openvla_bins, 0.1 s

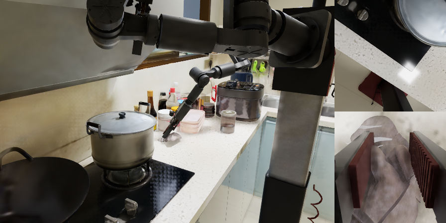R -9 125 1315, -54 78 31, 9 -31 95, 29. L -84 -167 657, -20 88 43, -9 -45 89, 86. Camera 529, 0 -95 -31

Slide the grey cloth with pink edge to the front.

133 128 128 128 126 127 83 128 128 128 128 128 128 255
